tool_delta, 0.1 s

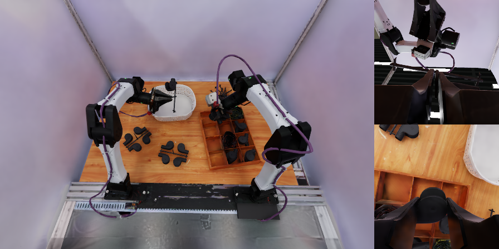R 115 649 433, -72 69 -9, -30 -20 93, 39. L -92 595 491, 98 18 -10, 12 -9 99, 4. Camera 853, -2 86 51, 100 2 0

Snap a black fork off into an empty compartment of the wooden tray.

R459489500507490499461 L500500500500500500496
